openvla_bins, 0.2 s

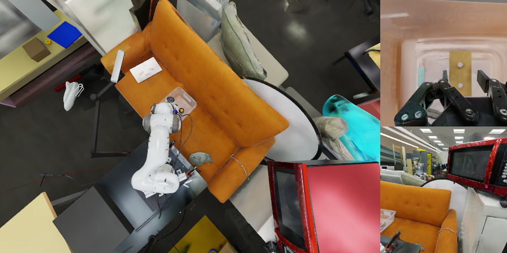R -232 -83 1583, -21 40 89, -73 -67 13, 54. Camera 1575, 0 -17 -99

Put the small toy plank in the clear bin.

133 119 109 128 129 128 160
